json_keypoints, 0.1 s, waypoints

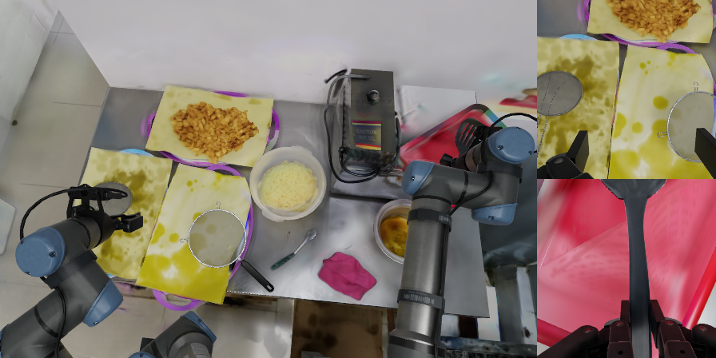R 596 -525 362, 19 -10 -98, -48 -88 0, 19. L 379 348 426, 48 0 -88, 2 -100 1, 87. Camera 164 -45 1307, 37 4 -93, 10 -100 0
{"right": {"points": [573.3, -512.7, 479.7, 604.9, -507.5, 362.4, 586.2, -541.6, 362.3]}, "left": {"points": [321.7, 347.9, 531.0, 380.7, 294.4, 426.4, 378.2, 401.9, 425.3]}}

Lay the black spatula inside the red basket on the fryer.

{"right": {"points": [584.7, -530.2, 476.9, 610.5, -532.0, 359.3, 601.0, -550.0, 359.2]}}
